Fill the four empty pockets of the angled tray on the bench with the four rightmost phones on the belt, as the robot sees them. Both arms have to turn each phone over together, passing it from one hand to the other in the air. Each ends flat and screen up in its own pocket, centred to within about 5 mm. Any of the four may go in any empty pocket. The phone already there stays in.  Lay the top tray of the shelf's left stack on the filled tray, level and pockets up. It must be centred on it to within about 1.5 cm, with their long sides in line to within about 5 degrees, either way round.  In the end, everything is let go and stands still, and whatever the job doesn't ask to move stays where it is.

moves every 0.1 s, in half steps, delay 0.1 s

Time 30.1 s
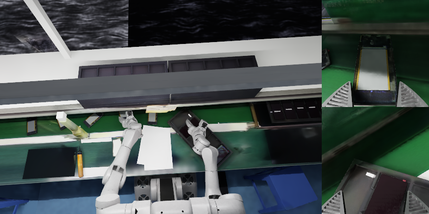C565 R558845378497575566589532467098e561782241 L427866400461574555592528527073e431766281

R502408434515446519500 L405464507474548545490
R500420434515446519500 L397460510474546545490
R502434432513446517500e671448457 L393460508473546547490
R502442432513446517500e664430463 L395454512475546547490
R510448434515448517500 L395452512474544545490
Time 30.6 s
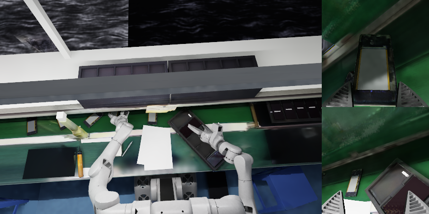C565 R556821364452560564585550516099e593777232 L408861400457572555575562477073e419754289

R510448434515448517500 L395450514472544545490
R508474456508468508500 L395444518472544545490
R511498485500490500500 L397442520472542545490
R502504496 L403440525472542543490
R498502496 L409442525470542540490
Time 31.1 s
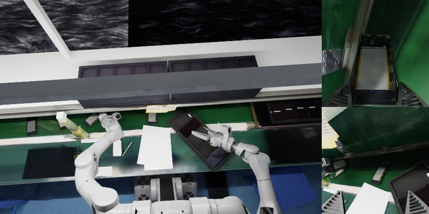C565 R557812355431550553572555542099e613765230 L385855399451570553528570434073e411738296

R498502496 L407446525470542542490
R498502498 L407452525470542542490
L411460521468542540490
L411466517468542540490
L411476515468542542490e502490506
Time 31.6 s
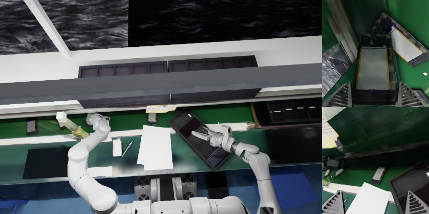C565 R557812355431550553572555542099e613765230 L364848400446566552475546415073e410727301

L411484513468542542490
L446496503479524525490
L484496503494506508490
L502494506
L498496502
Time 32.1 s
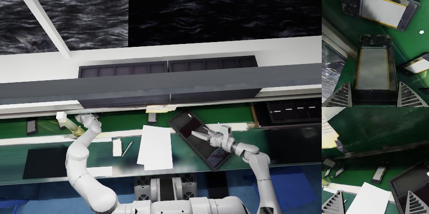C565 R557812355431550552572555542099e613765230 L350846402444563553449523417073e411726302

L498496502
L498496502
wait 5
L500512500
L502524500
L504530498
L506528496
